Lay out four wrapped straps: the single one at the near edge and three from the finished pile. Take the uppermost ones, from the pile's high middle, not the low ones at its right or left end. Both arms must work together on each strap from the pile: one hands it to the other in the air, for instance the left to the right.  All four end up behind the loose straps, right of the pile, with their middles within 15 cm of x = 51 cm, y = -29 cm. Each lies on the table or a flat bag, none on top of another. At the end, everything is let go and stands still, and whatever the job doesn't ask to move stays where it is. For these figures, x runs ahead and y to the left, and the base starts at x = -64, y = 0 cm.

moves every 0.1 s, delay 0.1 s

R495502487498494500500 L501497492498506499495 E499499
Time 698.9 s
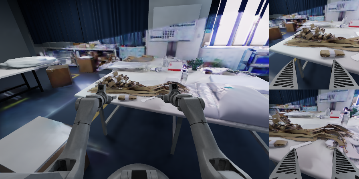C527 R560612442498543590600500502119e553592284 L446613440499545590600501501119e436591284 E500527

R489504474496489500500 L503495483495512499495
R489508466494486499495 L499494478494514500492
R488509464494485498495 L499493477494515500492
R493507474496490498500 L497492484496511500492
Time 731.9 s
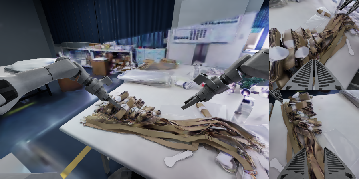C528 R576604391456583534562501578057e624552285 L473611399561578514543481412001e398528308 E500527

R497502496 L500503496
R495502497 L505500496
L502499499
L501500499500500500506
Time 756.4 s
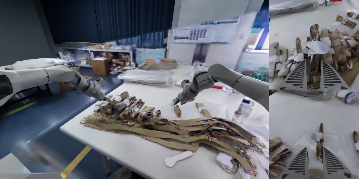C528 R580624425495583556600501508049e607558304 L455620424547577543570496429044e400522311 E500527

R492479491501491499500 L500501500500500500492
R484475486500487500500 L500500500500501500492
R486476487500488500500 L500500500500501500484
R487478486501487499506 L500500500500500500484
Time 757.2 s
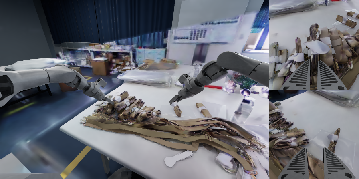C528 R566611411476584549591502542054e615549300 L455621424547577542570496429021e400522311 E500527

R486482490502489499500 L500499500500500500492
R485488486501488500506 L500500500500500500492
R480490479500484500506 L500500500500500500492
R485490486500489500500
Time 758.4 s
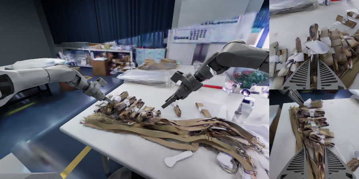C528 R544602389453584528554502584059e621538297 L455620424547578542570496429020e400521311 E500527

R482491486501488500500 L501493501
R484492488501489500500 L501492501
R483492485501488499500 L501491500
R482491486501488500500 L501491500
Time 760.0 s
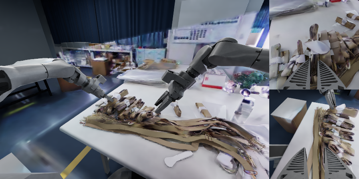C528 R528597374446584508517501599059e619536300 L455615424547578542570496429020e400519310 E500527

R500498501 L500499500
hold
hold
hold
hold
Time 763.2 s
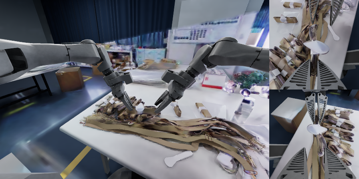C528 R528597374446584508516500599059e618536300 L494603383544590497497499400019e411505316 E500527

L506501494500504501490e506492501
L505502496501503501490e506491501
L506497498502503500490
L506498496501503500490
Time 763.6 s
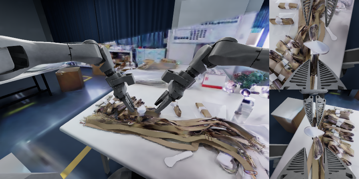C528 R528597374446584508516500599059e618536300 L497604380543590495492499400019e412503317 E500527

L505500495500503500490
L505501495500503500490
L502501497
L500502499
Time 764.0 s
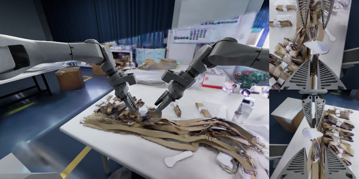C528 R528597374446584508516500599059e618536300 L499603378544590494489499401019e413503317 E500527

hold
Le502496500
Le502496500
L501498502
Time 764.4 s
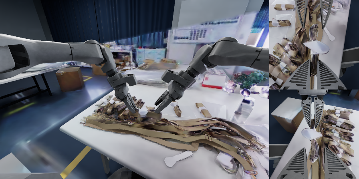C528 R528597374446584508516500599059e618536300 L498604378543590493488498401019e413502317 E500527

hold
hold
hold
hold
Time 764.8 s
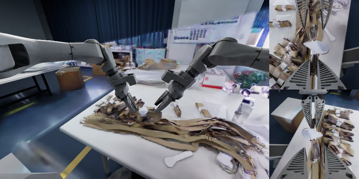C528 R528597374446584508516500599059e618536300 L499603378543590494488499401019e414502317 E500527

hold
hold
R497508501500500502500
R495516502500499505500
R493521502500499506500
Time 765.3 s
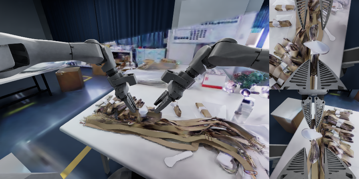C528 R527598374445583509515499599059e619537300 L499603378543590494488499401019e414502317 E500527

R492523501500500505500
R492519500
R493515499
R495508499499500501492 Le503494500
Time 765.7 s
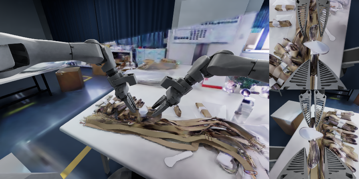C528 R524605375441580509514499599059e619541299 L499603378543590494488499401019e414502317 E500527

R498504498499500500492 Le503494500
R500503499499500500484 L501497502
R500502499499500500484
R500502500499500500484 L498503499
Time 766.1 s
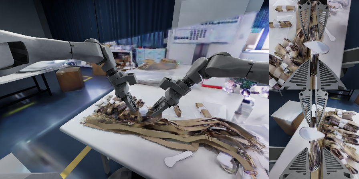C528 R523606375441580508514500599041e618541299 L499603379544590494488500401019e414500317 E500527

R501501500500501500484 L498502499
R501500501500501500484 L499502499
R501501501500500500484
R501500501500500500484
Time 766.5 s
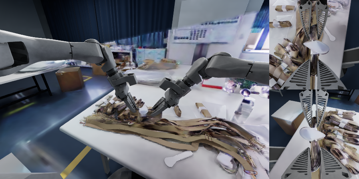C528 R523606375441580508514500599032e618541299 L499603378544590494488499401019e414500317 E500527

R501500501500500500492
R501500501500500500492
R501500501500500500492 L499500500500500500529
L499500500500500500529
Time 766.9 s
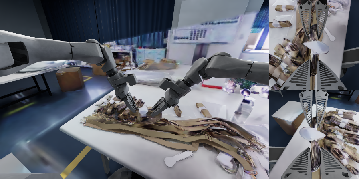C528 R523606375440580508514501599032e618542299 L499603378543590494488499401024e414500317 E500527

L500500500500500500519
hold
hold
hold
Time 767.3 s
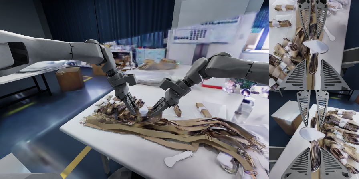C528 R524606375441580508514501599032e619541299 L499604378543590494488499401046e414500317 E500527

hold
R512500498 L496489501
R524500497 L493478502
R533501503500505500490 L490479508500497499500
R536503508500509500490 L488485513499494499500
R531502508500509500490 L489490511499494499500
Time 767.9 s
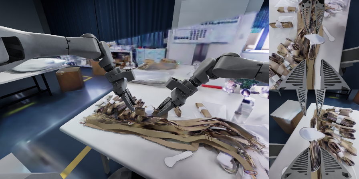C528 R533606376441580511518500598032e622541294 L496597380544590494490499401046e413498315 E500527

R528501511500511500490 L491494513499493498500
R529501515499514500490 L490497515498492498500
R527502513499513499490 L491500514498492498500e502497500
R527502515499514499490 L491504514498491498500e502499501
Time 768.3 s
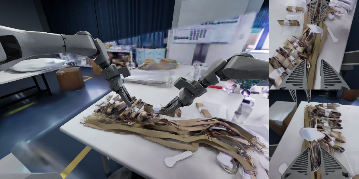C528 R545607382444581520534500594032e625540289 L491595385546589497500497400046e412498315 E500527

R529502518499515500490e502504494 L491501520499491497500
R523503513499512500490e501505496 L492502516499492498500
R523510510498513499490 L492506515498491498500
R527507515498515499490 L490507518498490497500
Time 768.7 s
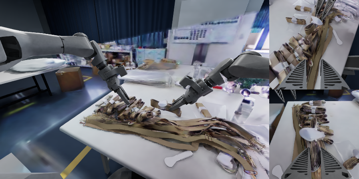C528 R555607389450581530551500586032e626541287 L488596391549587501511495401046e413498315 E500527

R521502513499512500490 L491508515498492497500
R522502514499512500490 L491508515498491497500
R527503517499515500490 L490508519498489497500
R522503513499512500490 L491508515499491498500
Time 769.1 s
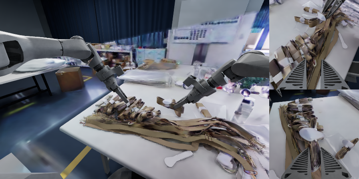C528 R565608396457581539566500575032e626541287 L485597398553585506524492403046e412501316 E500527

R521504513498512500490 L491508514499492498500
R526503518498515500490 L490507516499491497500
R521502514499512499490 L491507513499492497500
R520503513499512499490e495508507 L492508512499492497505
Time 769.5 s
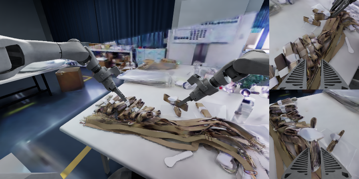C528 R575609403465582545579500561032e625541289 L481599405554583512534490407046e412503317 E500527

R524503516499515500490e493510509 L491508515499491497505
R519511508497512501490 L492507512498493498500
R519510509497511500490 L492507511499493498500
R525504517499514500490 L493507513499492498500
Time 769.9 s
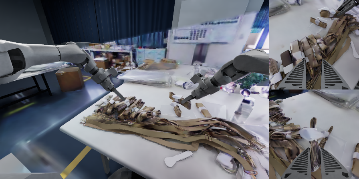C528 R585610409475583550589500545032e623544292 L478601410556581517544488411050e412506317 E500527

R519503514499512500490 L492507510499494498500
R519505513498512500490 L494507510499494498500
R523506517498514501490 L494507512500493498500
R517505514499511501490 L494507509500495498500
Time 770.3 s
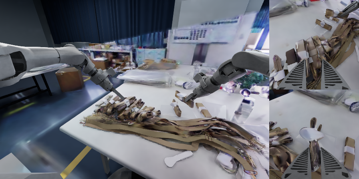C528 R595611416485584553596500527032e619545296 L475602415557580522551487415050e412508317 E500527

R515508514499511501490 L494508508499495498506
R520513517499514500490 L494507510499494498506
R516512514499512500490e491500511 L496507508500495499500
R508518513500509501490e492503508 L496507506500496499500
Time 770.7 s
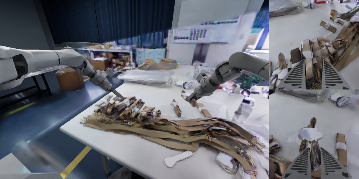C528 R604616422495585553600500509031e615548301 L473604419557578526557486419055e412510318 E500527

R511519519501510501490 L496508506499496498500
R509526517501510501490 L495508507499495498500
R503534511500508501490 L497509506500496499500
R499537507499505501490 L498510504
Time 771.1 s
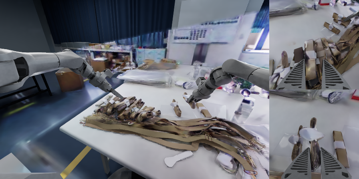C528 R609624429502584554600500495031e610551305 L471606422557577529562484423055e412512318 E500527

R498535504499504500490 L498510503500498499500
R499526504 L499508502
R499522502 L499507501
R499518501 L500506500
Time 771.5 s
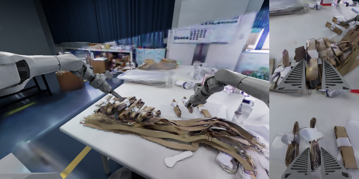C528 R609636431505584554600500490031e606555306 L470609423556577531563484424055e412513318 E500527

R499515500 L501506499
R499513500 L501505499
R499511500 L501505500
R499509500500501500490 L501504500
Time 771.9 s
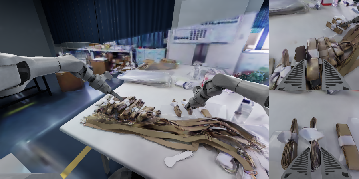C528 R609641431505584553600500490031e604557307 L470610423556577531563484424055e412514318 E500527

R499508500 L501504500
R499508499 L501504499
R499508500 L500504499
R499507500 L500504500
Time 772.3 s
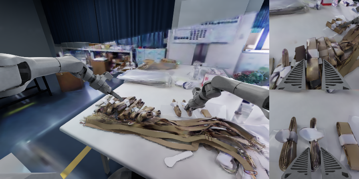C528 R609644431506584554599500489031e604558306 L470611424557577531563484424055e412514319 E500527

R499504500 L500503500
R499502500 L500503499
L501503499
L501503499
